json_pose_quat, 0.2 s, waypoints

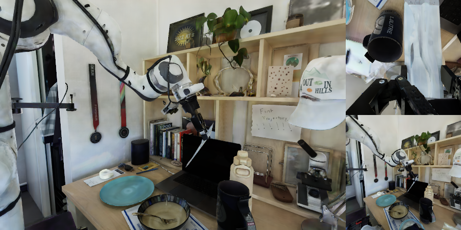R 609 -140 333, 23 -39 -89, 84 54 -2, 51. Camera 73 -536 498, 67 74 -12, 74 -67 1
{"arm": {"position": [0.609, -0.140, 0.333], "rotation": [0.197, 0.464, 0.855, -0.120], "gripper": 0.051}}

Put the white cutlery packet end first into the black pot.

{"arm": {"position": [0.626, -0.162, 0.349], "rotation": [0.223, 0.484, 0.836, -0.131], "gripper": 0.012}}
